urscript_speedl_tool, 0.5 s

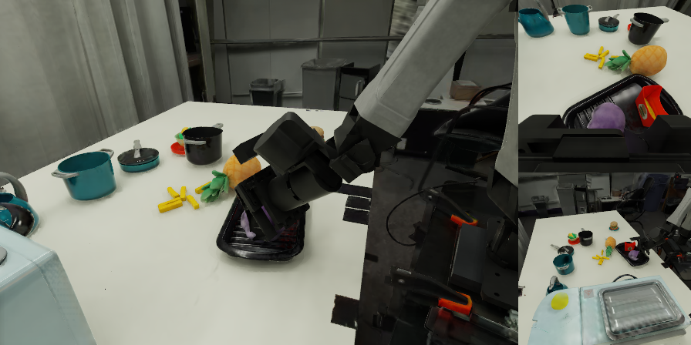R -1 349 442, -56 64 53, 67 -3 74, 54. Camera 380, -2 47 88, 100 4 0

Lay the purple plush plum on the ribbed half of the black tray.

speedl(in_tool([0.000, 0.000, 0.000, 0.00, 0.00, 0.00]), a=5)
rq_move(153)
